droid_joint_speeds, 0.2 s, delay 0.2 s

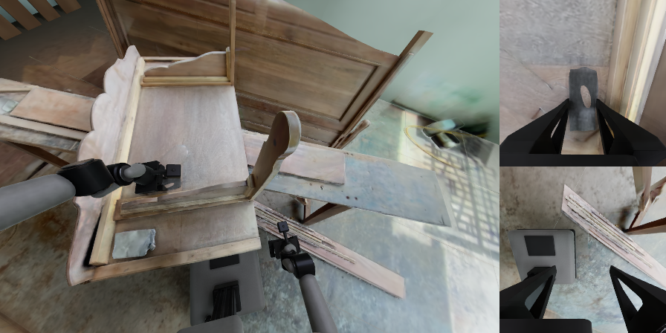R joints 56 36 17 -128 20 57 -3, 180 -300 -176, 18 -1 -98, 0 -100 1, 89. L joints -59 42 -81 -90 13 31 -45, 474 150 39, 0 -17 -99, -100 -1 0, 43. Torso joints 644. Base. Camera 282 -91 586, 37 -15 -91, -16 -98 10

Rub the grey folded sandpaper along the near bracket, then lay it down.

[0.00, 0.00, 0.00, 0.00, 0.00, 0.00, 0.00, 0.01, 0.11, -0.31, 0.12, -0.04, -0.05, 0.37, 0.01, 1.00, 0.000, 0.000, 0.000, 0.00]
